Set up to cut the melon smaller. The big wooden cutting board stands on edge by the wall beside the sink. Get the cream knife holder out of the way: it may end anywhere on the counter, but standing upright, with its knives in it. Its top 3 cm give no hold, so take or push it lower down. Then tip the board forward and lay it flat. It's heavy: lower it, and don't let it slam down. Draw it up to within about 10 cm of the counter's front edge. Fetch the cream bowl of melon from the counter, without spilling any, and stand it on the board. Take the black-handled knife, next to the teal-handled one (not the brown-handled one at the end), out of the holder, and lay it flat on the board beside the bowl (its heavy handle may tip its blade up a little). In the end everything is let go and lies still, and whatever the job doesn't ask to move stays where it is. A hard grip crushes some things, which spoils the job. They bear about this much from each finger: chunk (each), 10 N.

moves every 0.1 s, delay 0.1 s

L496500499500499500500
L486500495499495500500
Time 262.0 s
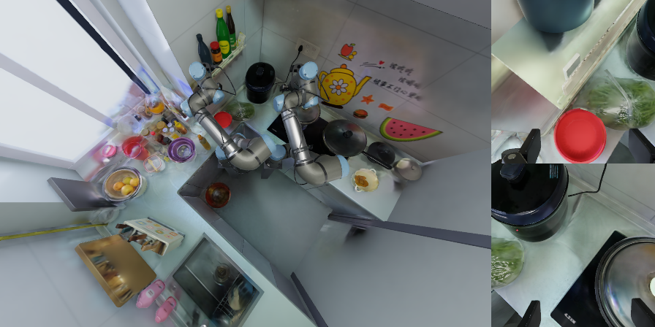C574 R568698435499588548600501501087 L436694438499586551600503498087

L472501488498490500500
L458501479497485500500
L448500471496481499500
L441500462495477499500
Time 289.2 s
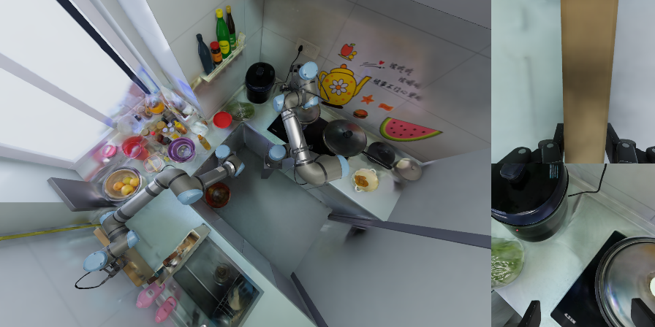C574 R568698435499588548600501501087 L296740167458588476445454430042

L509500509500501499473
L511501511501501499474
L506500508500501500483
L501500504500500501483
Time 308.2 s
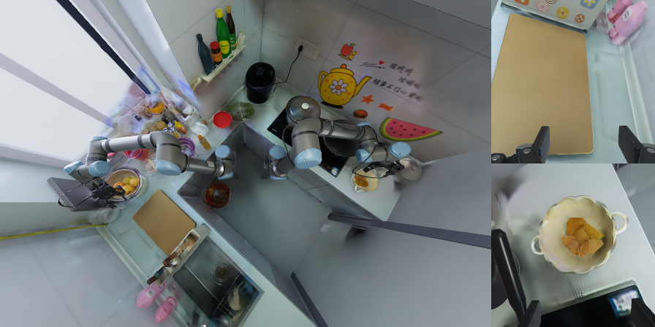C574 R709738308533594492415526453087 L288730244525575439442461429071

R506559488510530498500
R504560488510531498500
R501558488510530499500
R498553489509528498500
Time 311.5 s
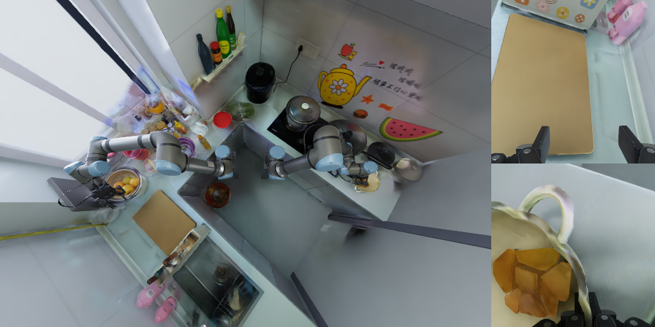C574 R714788298532595492409533525009 L288730244525575439442461429071

R500494500500500500492
R501488500500500500492
R501483500
R501481500
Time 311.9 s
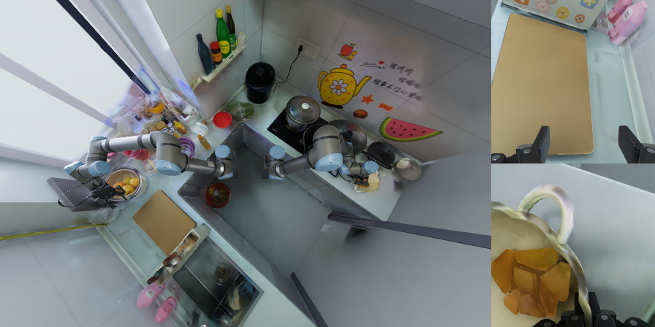C574 R713786298531595492409532525008 L288730244525575439442461429071

R501481500
R501481500
R501486500
R501492500
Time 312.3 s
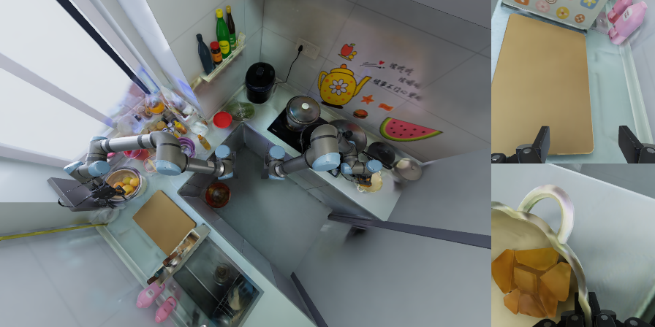C574 R713780298531595492409532525008 L288730244525575439442461429071

R501497500
R502497500
R502497500
R501498500
hold
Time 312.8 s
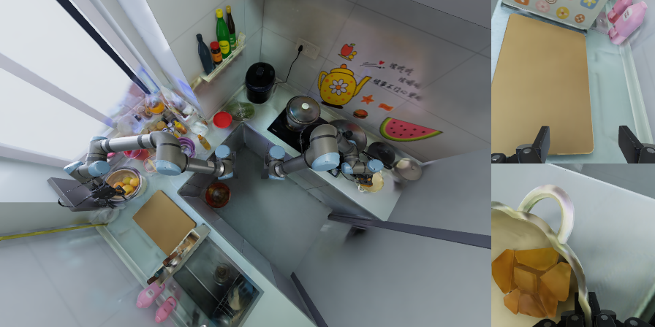C574 R714779298531595492409532525008 L288730244525575439442461429071

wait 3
R499498494
R495493477500504500492
R488485452500508500492
R479476427500514500492
R468469405499517500492
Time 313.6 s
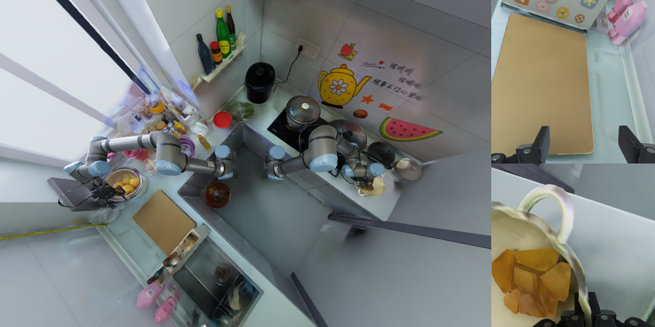C574 R711776288530595490410532531008 L288730244525575439442461429071

R453462389499521500492
R436456377500524500492
R416450371500526500492
R441467417500517500492
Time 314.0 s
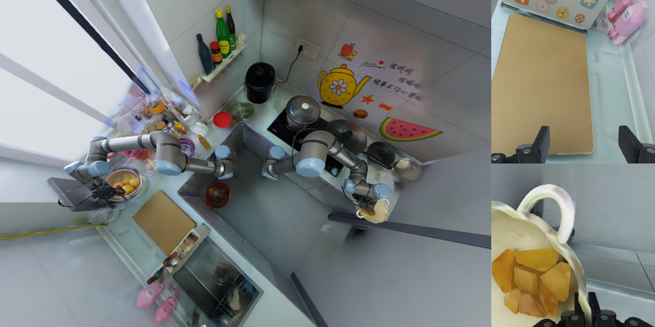C574 R693762247526595482422532554008 L288730244525575439442461429071

R428465419500518500492
R406458412500522500492
R415462422500520499492
R407461433500519500492
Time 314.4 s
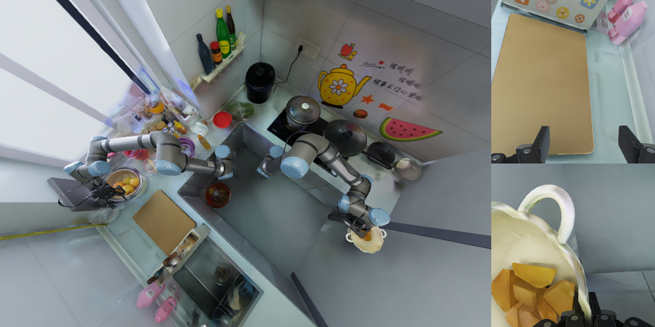C574 R664747212521595475439532572009 L288730244525575439442461429071

R387457435500522500492
R399461442500520500492
R396462456499519500492
R381459463500521500492
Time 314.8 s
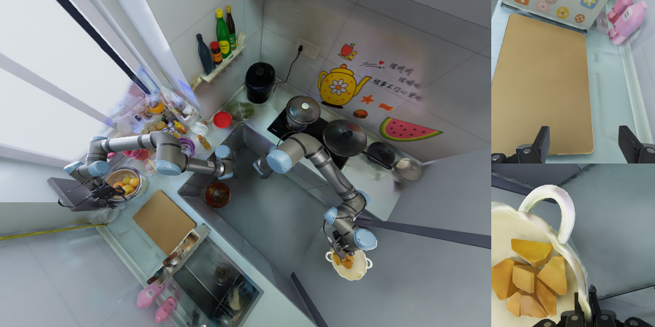C574 R630734190514595471458532585009 L288730244525575439442461429071

R394463467500518500492
R400465481500517500492
R394464490500518500492
R405468491500516500492
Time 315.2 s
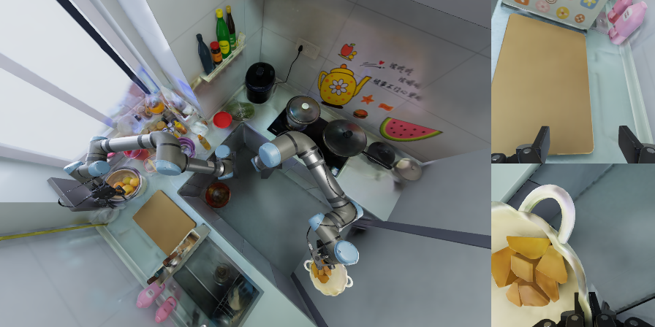C574 R591720179507595469479532592009 L288730244525575439442461429071

R418472500500514500492
R420473505500513500492
R402468510500517500492
R429475511500512500492
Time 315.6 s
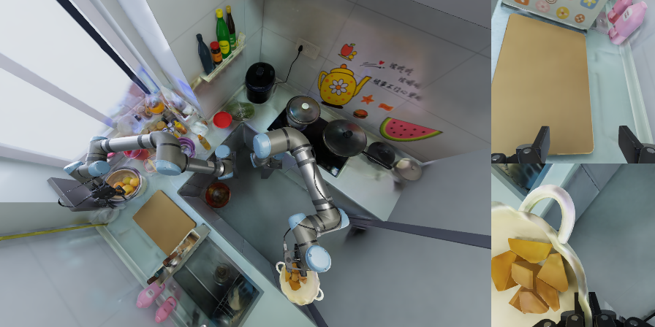C574 R557709178501595468498532595009 L288730244525575439442461429071

R457485508500507500492
R482493504500503500492
R496498501
hold
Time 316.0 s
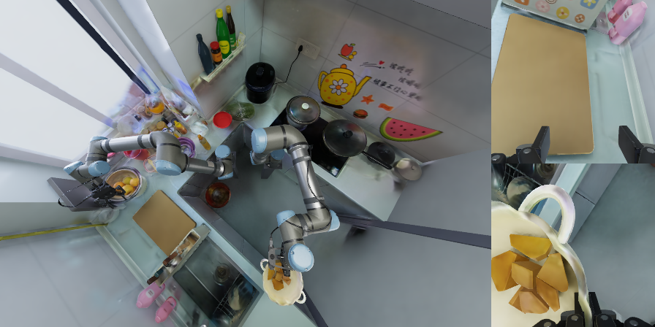C574 R542704180498595468507532594009 L288730244525575439442461429071

hold
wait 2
R492499499500501500492
R470497497500505500492
R437494496500511500492
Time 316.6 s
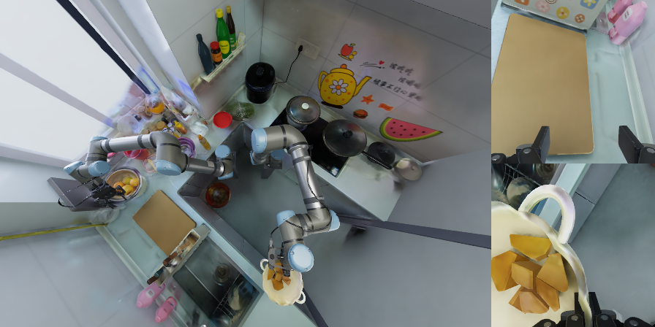C574 R540703180498595468508532594009 L288730244525575439442461429071

R404492498500517500492
R377490506500521500492
R355489518500524500492
R340489535501527500492
